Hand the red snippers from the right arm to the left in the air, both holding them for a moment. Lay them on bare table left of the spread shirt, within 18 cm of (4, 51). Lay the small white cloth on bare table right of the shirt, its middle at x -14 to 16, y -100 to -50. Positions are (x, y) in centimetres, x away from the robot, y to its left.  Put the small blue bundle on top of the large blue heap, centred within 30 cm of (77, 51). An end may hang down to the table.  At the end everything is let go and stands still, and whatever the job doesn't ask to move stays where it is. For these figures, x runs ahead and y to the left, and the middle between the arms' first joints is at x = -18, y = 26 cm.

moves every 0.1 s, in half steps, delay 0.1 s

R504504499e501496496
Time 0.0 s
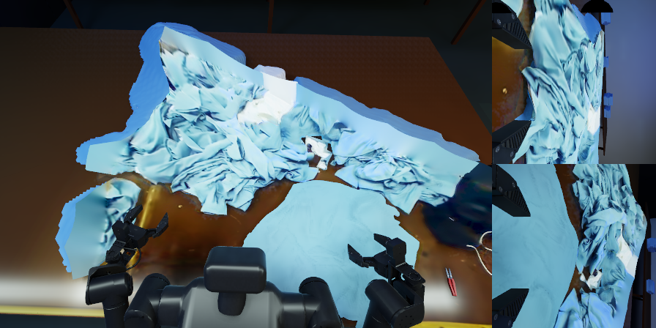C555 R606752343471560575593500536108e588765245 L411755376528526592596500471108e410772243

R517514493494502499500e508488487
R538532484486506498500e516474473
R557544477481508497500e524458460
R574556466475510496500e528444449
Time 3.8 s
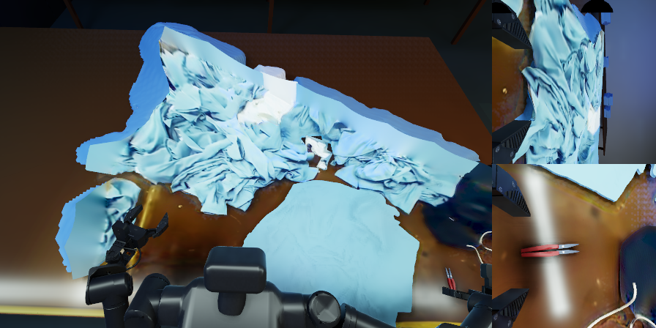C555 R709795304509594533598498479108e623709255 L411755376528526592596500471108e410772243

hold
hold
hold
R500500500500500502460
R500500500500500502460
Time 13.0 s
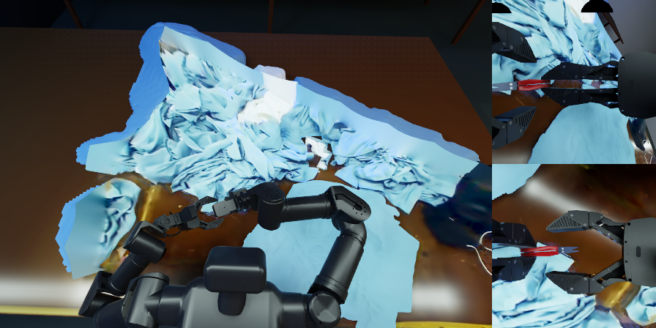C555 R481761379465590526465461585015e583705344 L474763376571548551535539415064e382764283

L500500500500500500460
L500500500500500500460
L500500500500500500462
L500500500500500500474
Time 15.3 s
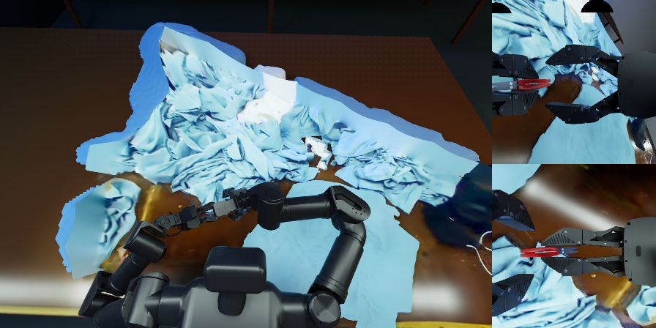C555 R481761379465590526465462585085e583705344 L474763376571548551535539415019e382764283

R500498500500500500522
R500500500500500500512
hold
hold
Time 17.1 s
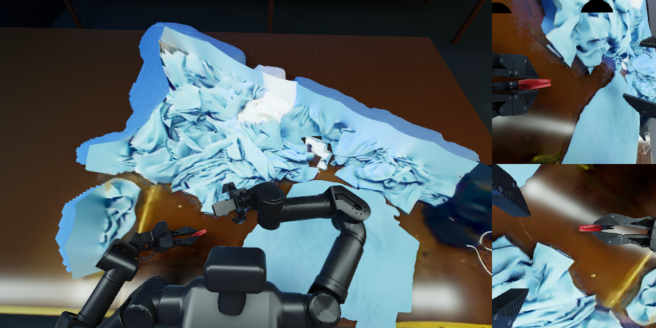C555 R481761379465590526465461585108e583705344 L444789354573558536540508409019e374747250

L427528445486498502490e486436460
L438518455490498502490e489444469
L452512467492498501490e493458479
L471506480e495474491
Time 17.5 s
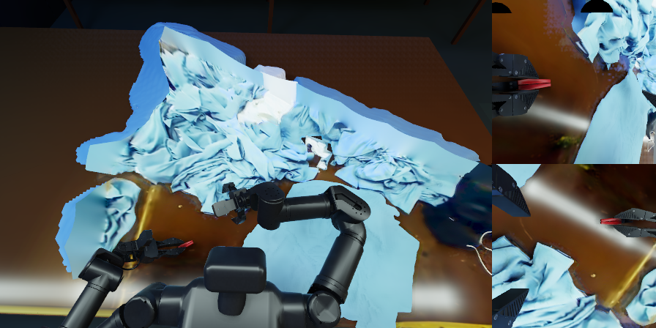C555 R481761379465590526465461585108e583705344 L432792345572561533540501409019e372737243

L487502492e498490498
L496502499
hold
hold
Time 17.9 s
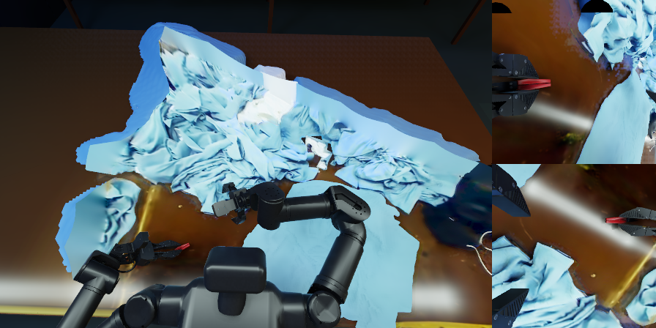C555 R481761379465590526465461585108e583705344 L431793343572561532541501409019e372734242

hold
L500498500498500500540
L500498500498500500540
L500498500500500500540
L500500500500500500540
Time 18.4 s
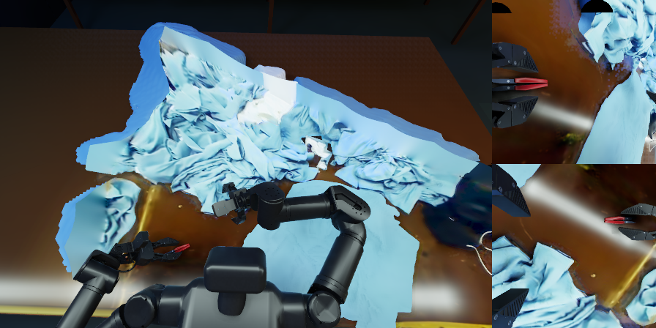C555 R481761379465590526465461585108e583705344 L430793344572562532541500409054e372734242

L500500500500500500540
L500500500500500500540
L500500500500500500530
L500500500500500500518
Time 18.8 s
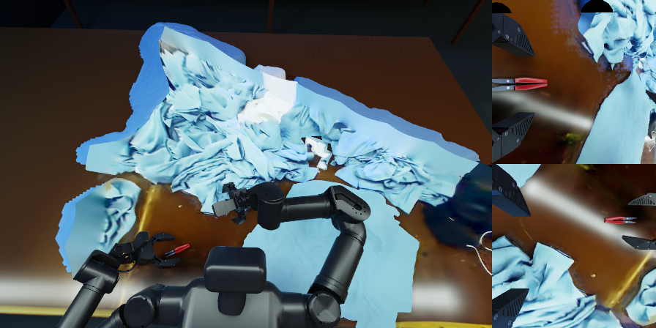C555 R481761379465590526465461585108e583705344 L431793344572562532540500409100e372734242

L500500500500500500508
hold
hold
hold
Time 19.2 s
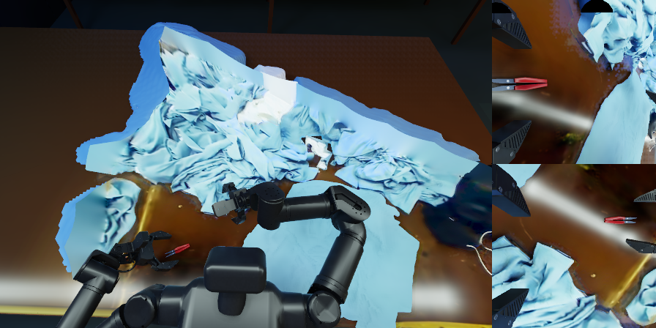C555 R481761379465590526465461585108e583705344 L431793344572562532540500409108e372734242

L483498509501498504500e500502500
L436492530502490514500e504504497
L371474557506476523500e509508493
L316450567511464529500e514512486
L279424561511452533500e518516483
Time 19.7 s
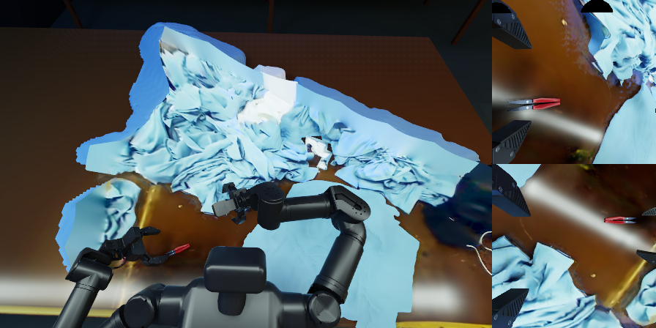C555 R481761379465590526465461585108e583705344 L414790350561569540549507413108e373735241

L263402539513444528500e520518483
L273386511514444522500e520518485
L299390483512446514500e518518487
L346406471511456508500e515516490
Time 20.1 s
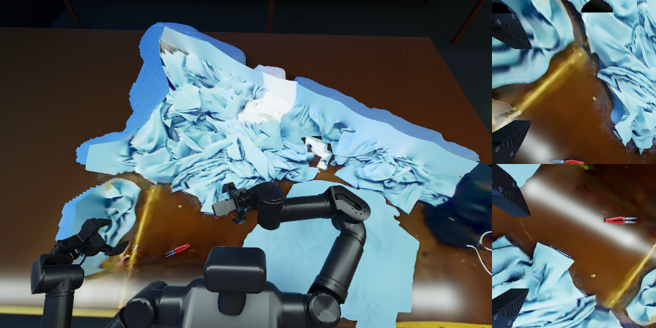C555 R481761379465590526465461585108e583705344 L364769354526573563577524441108e377739238

L405440476509472505500e509510493
L460472490504488501500e504504497
L490492498
hold
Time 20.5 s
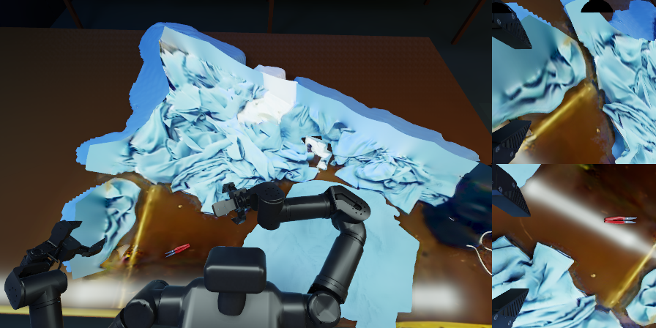C555 R481761379465590526465461585108e583705344 L353762351516571568583527451108e378740237

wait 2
L496502501e496494501
L486510500492502501500e483472505
L474522500484504500500e465444511
L464532506478506499500e453424524
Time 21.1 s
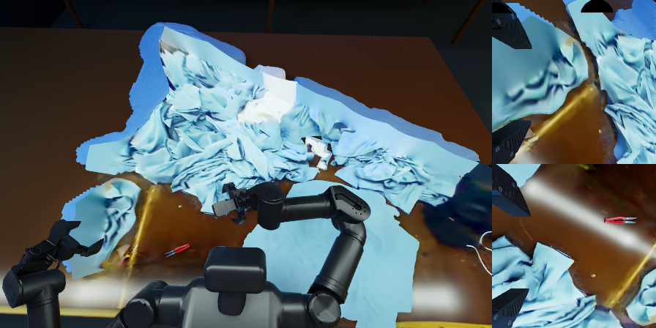C555 R481761379465590526465461585108e583705344 L350763352517574564582525449108e375734239

L459544506473506498500e449412538
L459552512471506498500e448408555
L464560518469504497500e452416568
L471568521471504496500e460430579
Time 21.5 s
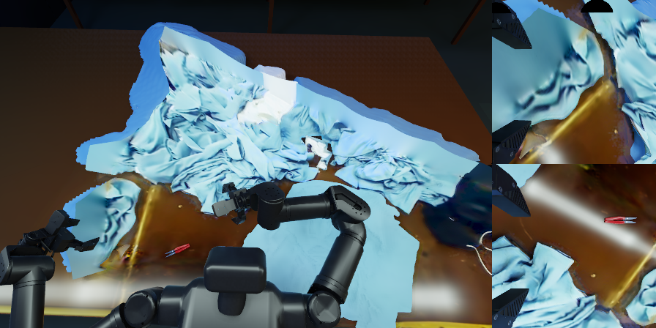C555 R481761379465590526465461585108e583705344 L343772355522585549581513442108e365719248

L479570521475504496500e468446580
L486568516477502495500e477464574
L492558513481500497500e485478561
L495538507490500498500e491490536
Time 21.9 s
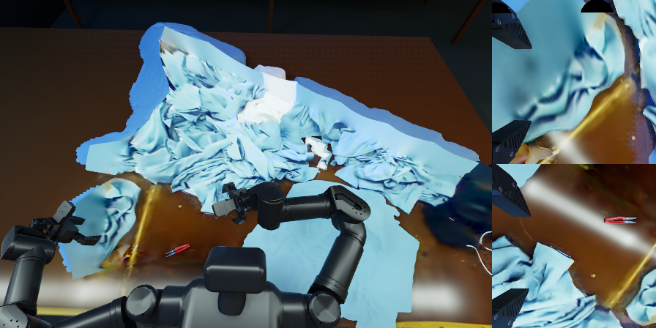C555 R481761379465590526465461585108e583705344 L341785360525590535580501440108e360711261

L498516500e498496512
L498504498
hold
hold
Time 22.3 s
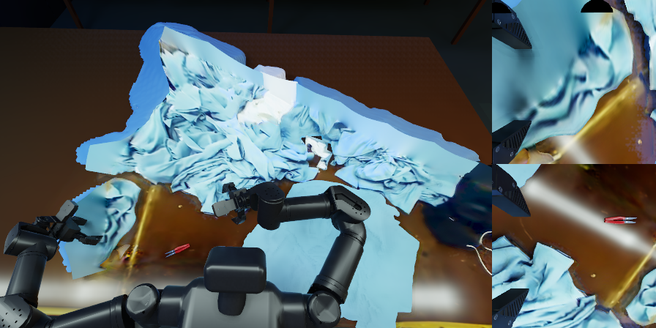C555 R481761379465590526465461585108e583705344 L340787360526591534580500440108e359710265

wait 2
L502500502500500500460
L502500502500500500460
L502500500500500500460
L502502500500500500460
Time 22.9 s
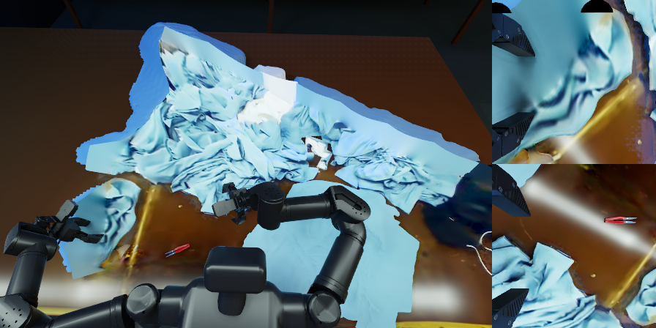C555 R481761379465590526465461585108e583705344 L340787360526591534580500439073e359710265

L500502500500500500460
L500500498500500500460
L499502496498500500460
L499506496498500500461
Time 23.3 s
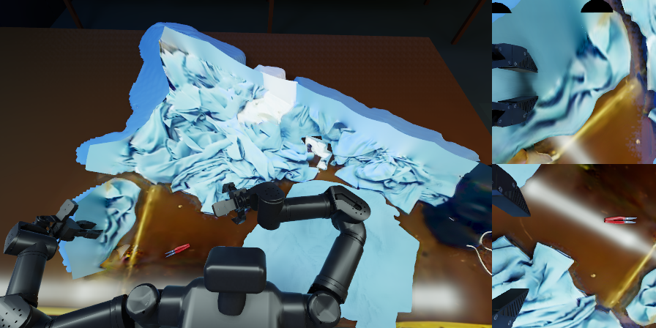C555 R481761379465590526465461585108e583705344 L341786360526590534579500439028e359710265

L499506496498500500473
L497508496498500502486
L497506494498500500491
L499506496498500500491
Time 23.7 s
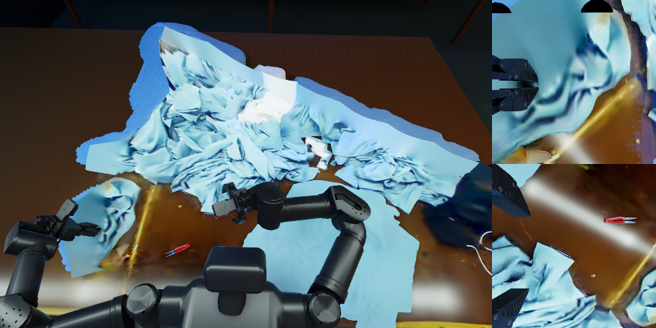C555 R481761379465590526465461585108e583705344 L341786360526590534579501439010e359710265

L499504496498498500491
L499504496
L499504496
L499504496
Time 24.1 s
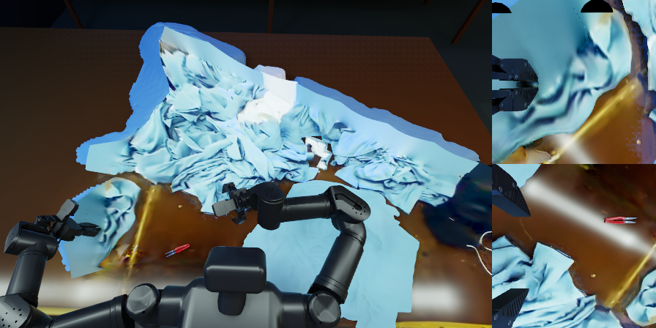C555 R481761379465590526465461585108e583705344 L341786360525591534580500440010e359710265

L499504496
L499504496
L499504496
L499504496
L499504496
L499504496
L499504496
L499504496
L499504496
L499504496
L500492502500500500491e500498498
L500460516504498499491e500496500
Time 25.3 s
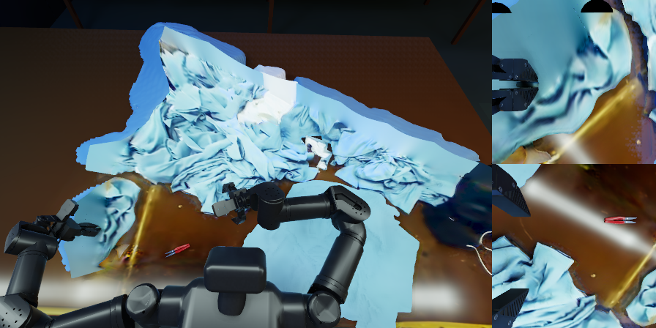C555 R481761379465590526465461585108e583705344 L341786360525591534580500440010e359709265

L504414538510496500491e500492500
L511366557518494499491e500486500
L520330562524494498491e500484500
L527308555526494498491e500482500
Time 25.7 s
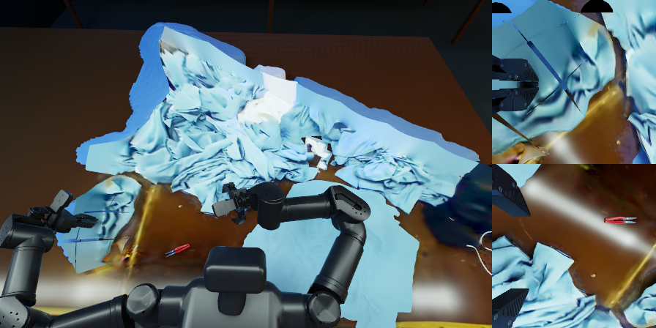C555 R481761379465590526465461585108e583705344 L342765368524588542583504444005e359707265

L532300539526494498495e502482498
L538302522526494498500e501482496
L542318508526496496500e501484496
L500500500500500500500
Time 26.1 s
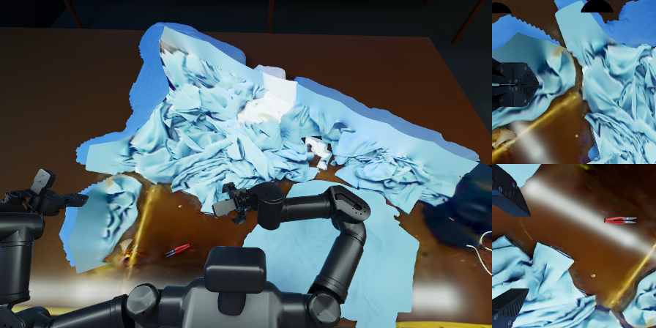C555 R481761379465590526465461585108e583705344 L349729372524580556586509449000e360704265

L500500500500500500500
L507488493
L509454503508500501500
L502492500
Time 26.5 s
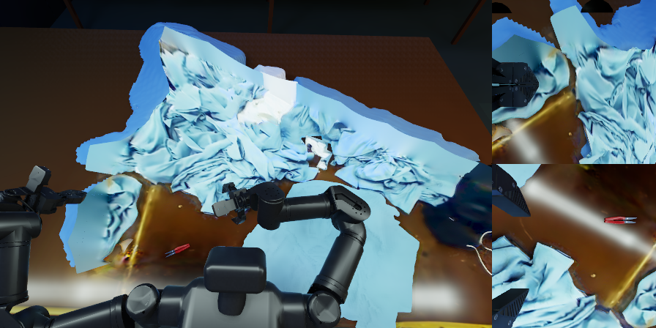C555 R481761379465590526465461585108e583705344 L348730372524580555586509450000e360704264

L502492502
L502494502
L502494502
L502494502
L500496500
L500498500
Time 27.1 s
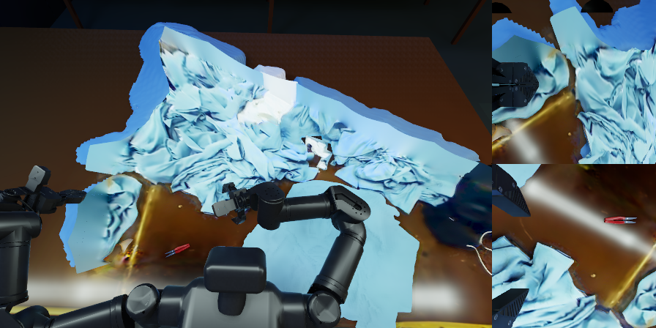C555 R481761379465590526465461585108e583705344 L349729372524580555586509450000e360704264

hold
hold
L500500500500500500540
L500498500500500500540
L500498500500500500540
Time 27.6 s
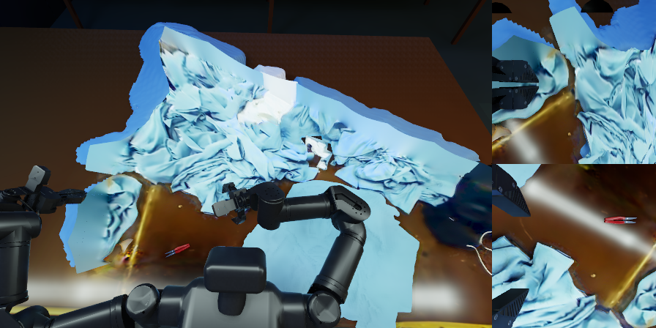C555 R481761379465590526465461585108e583705344 L349729372524580555586509449025e360704264

L500500500500500500540
L500500500500500500540
L500500500500500500540
L500500500500500500540
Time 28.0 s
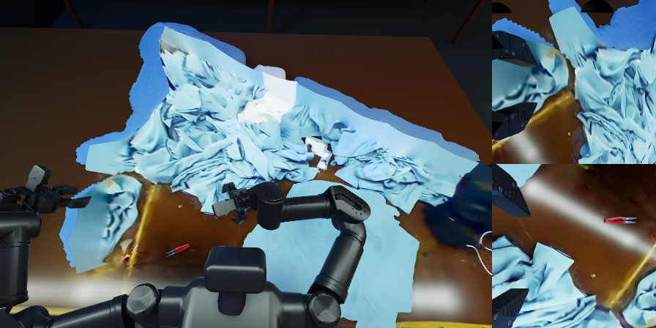C555 R481761379465590526465461585108e583705344 L349729372524580555586509449067e360704264

L500500500500500500534
L500500500500500500523
L500500500500500500511
hold
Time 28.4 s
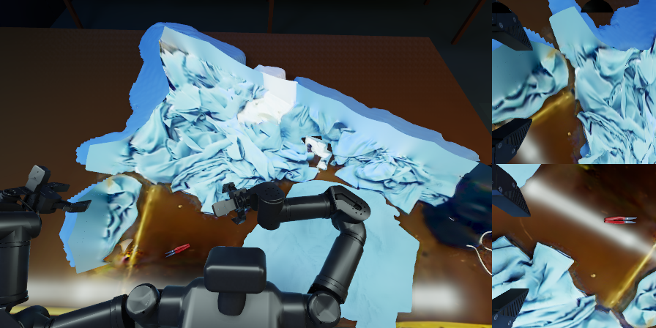C555 R481761379465590526465461585108e583705344 L349729372524580555586509449108e360704264

hold
hold
L496516503498502500500e500500502
L491560507492504501500e499500506
L481618511486506502500e498500514
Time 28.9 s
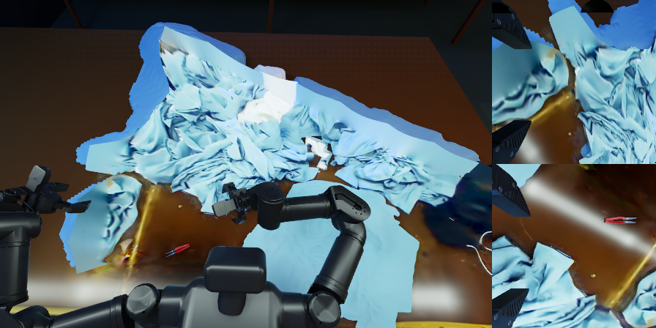C555 R481761379465590526465461585108e583705344 L348733373524581554585510448108e359704265

L479666505480510503500e497502523
L476694488476510502500e496504525
L475698469476508502500e496506525
L475682453478506501500e497506521
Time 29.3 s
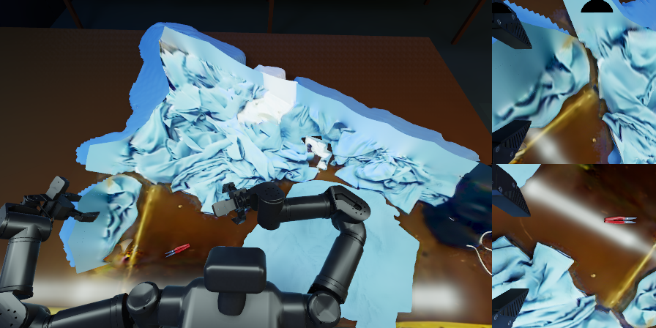C555 R481761379465590526465461585108e583705344 L343767373525587542581505441108e359704269

L480646448482504501500e498506514
L486592460488502502500e499504508
L493540479494500501500e500502502
L499510494
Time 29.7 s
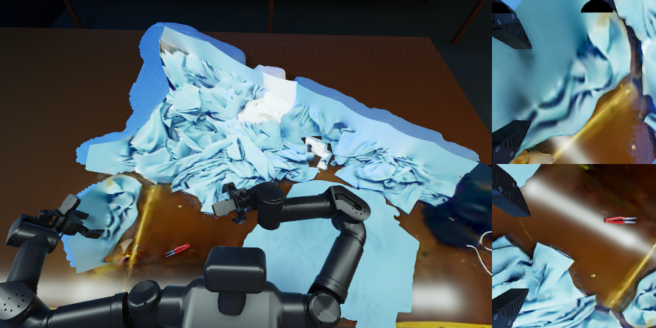C555 R481761379465590526465461585108e583705344 L340787365525591534580500439108e359705271

hold
hold
hold
L500500502500500500460
L500500502500500500460
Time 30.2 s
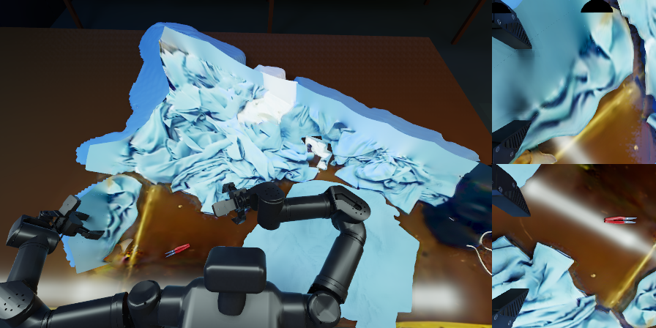C555 R481761379465590526465461585108e583705344 L340787365525591534580500439105e359705271

L500500502500500500460
L500500500500500500460
L500500500500500500460
L500502500500500500460
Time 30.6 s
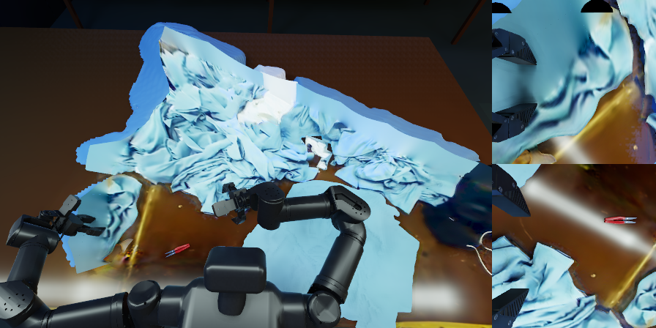C555 R481761379465590526465461585108e583705344 L341786366525591534580501439053e359705271

L500504498500500500460
L499506496498500500461
L499506494498500500472
L497508494498500500485
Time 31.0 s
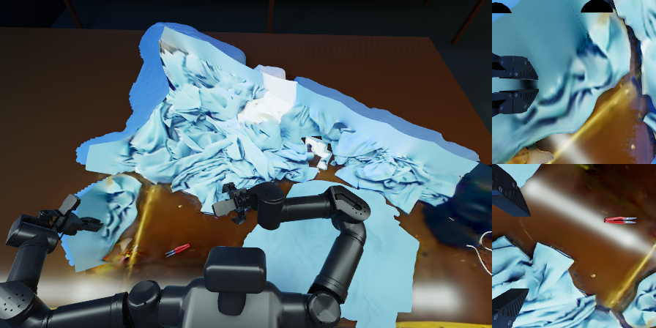C555 R481761379465590526465461585108e583705344 L341786366526590535579501439013e359705271

L499508494498500500491
L499506494498500500491
L499506494498500500491
L499506494
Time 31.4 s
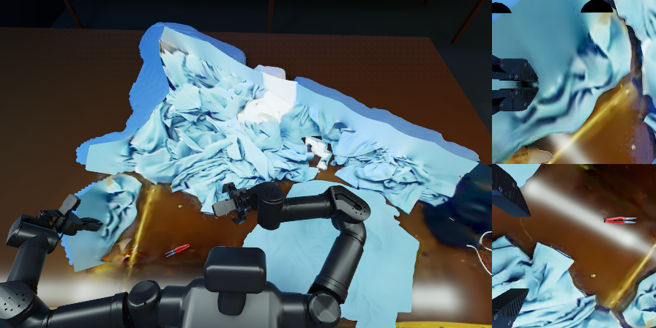C555 R481761379465590526465461585108e583705344 L341786366526590535579501439010e359705271

L499504494
L499504494
L499506494
L499506494
L499504494
L499504494
L499504494
L499504494
L499504494
L499504494
L499504494
L499504494
L501490504e500500500
L508448525504498499491e500498500
L518386552514498498491e501494496
L529324570524498498491e501492494
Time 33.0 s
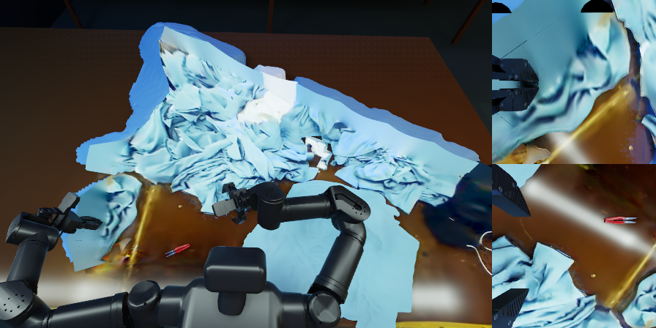C555 R481761379465590526465461585108e583705344 L342778369526590536580501441010e359705271

L535282565528496498491e502490490
L540260548532494497491e502490488
L540264522534494497491e502492486
L538288500534494497491e501496484
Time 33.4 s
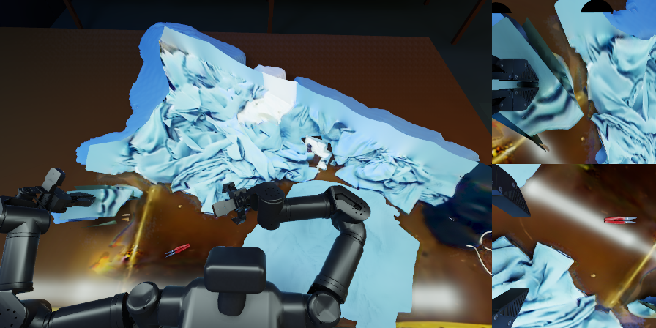C555 R481761379465590526465461585108e583705344 L348742378525583550583508445010e359703270

L530330485528494496491e502496486
L520388485518498497491e501498492
L509446493510500500491e501498496
L506480499
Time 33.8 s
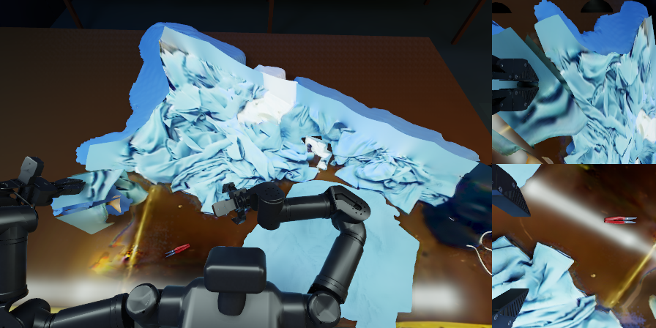C555 R481761379465590526465461585108e583705344 L352714376525574562585513450010e359703268

L504490499
L500492498
L500492500
L500490500
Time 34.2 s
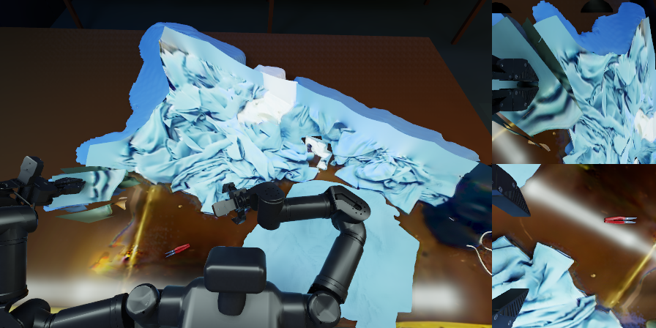C555 R481761379465590526465461585108e583705344 L353714376525574562585514450010e359703268

L502492500
L502494500
hold
L501498506e499500506
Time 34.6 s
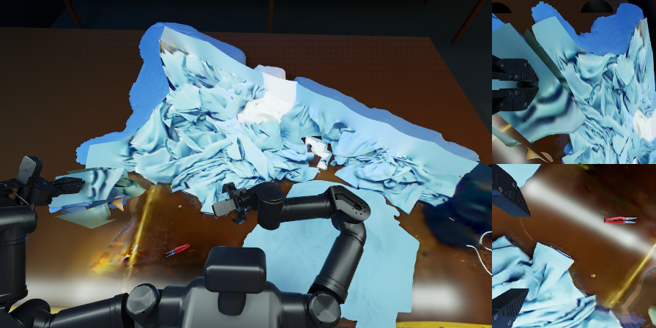C555 R481761379465590526465461585108e583705344 L353713376525573563585514450010e359703268

L502496526504500499491e497502521
L503492556508500499491e495504543
L507488584510500498491e496506563
L515484607514498498491e499508583
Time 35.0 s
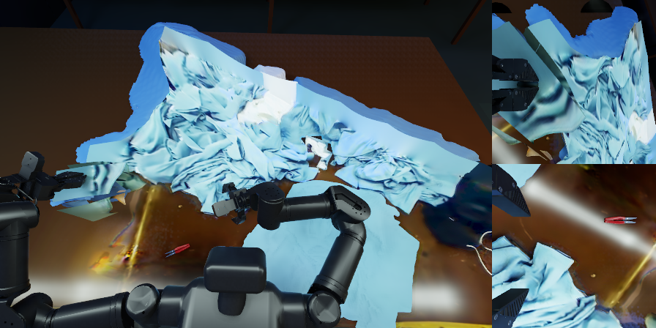C555 R481761379465590526465461585108e583705344 L353711386525570567585517451010e359704276

L524486626516498498491e503512597
L534486640516496496491e511514610
L548488654515496492491e523514620
L563496658515496490491e534520626
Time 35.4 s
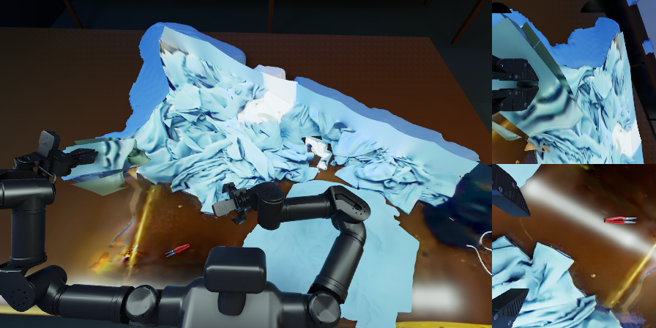C555 R481761379465590526465461585108e583705344 L359707414524561575587520455010e361707296

L578512660512496486491e546524626
L591524656510494484491e560524624
L607532651506494485491e573522620
L621544639502494486491e584520612
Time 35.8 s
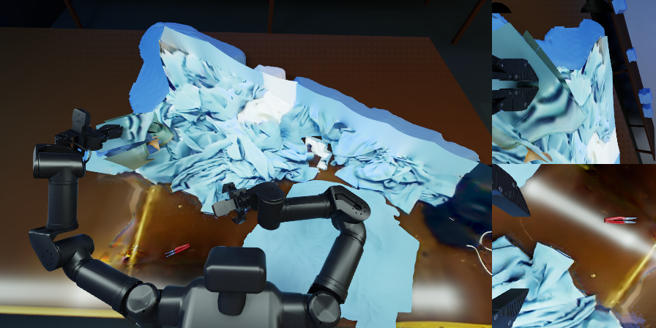C555 R481761379465590526465461585108e583705344 L377711446526553581591516461010e373711321

L633554625498494484491e593518603
L640568608492496485491e597518590
L645574589490498487491e599516578
L647572570491498491491e597516562
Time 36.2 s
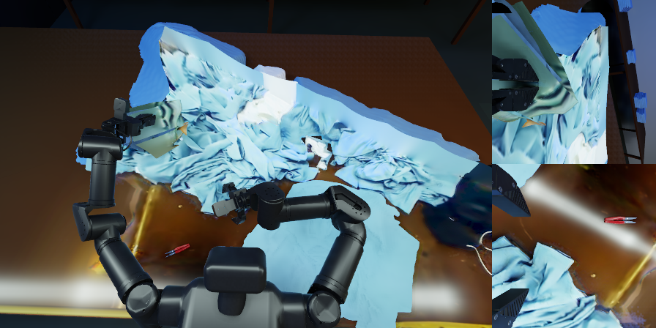C555 R481761379465590526465461585108e583705344 L404723469528553580593506464010e391714339

L636570554489498494491e589514549
L623568537489498494491e581510538
L603556522491500495491e565508526
L575546513491500497491e547506517
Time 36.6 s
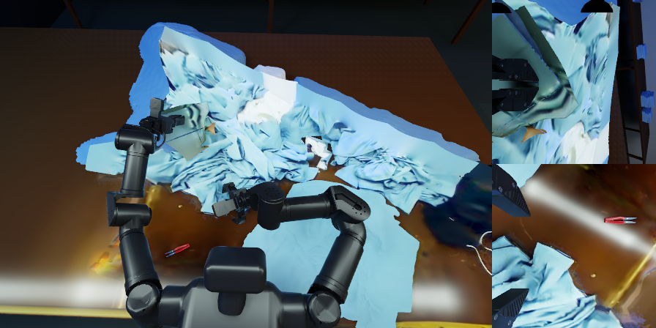C555 R481761379465590526465461585108e583705344 L429734478529556577594500465010e406716348

L548530507494500499491e532502511
L522514501e515502504
L510508498
L508508497
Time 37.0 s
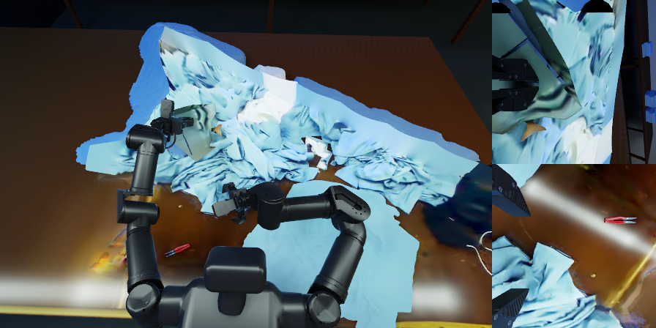C555 R481761379465590526465461585108e583705344 L434737479528558576594499466010e411717350

L508508497
L508508497
L508508499
L506506499
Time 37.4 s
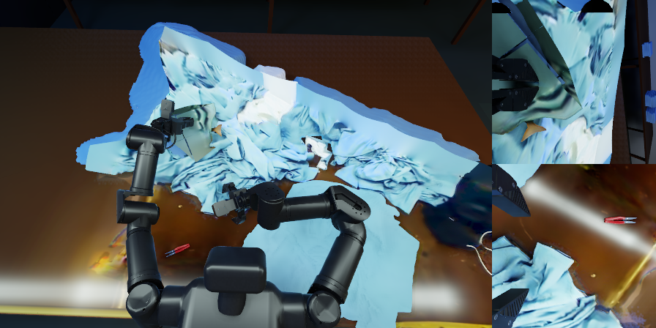C555 R481761379465590526465461585108e583705344 L434738479528558576594499466010e411717350

L506506499
L504502499
hold
hold
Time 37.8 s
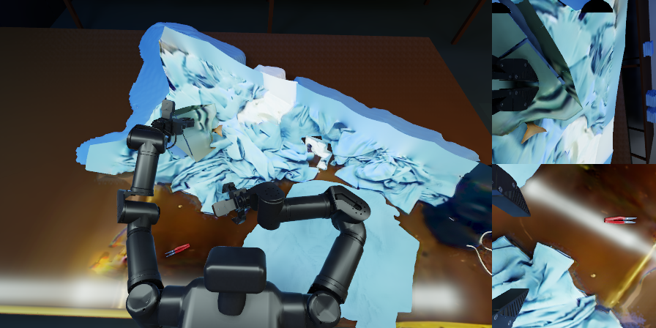C555 R481761379465590526465461585108e583705344 L434738479529558576594499465010e411717350

hold
hold
hold
hold
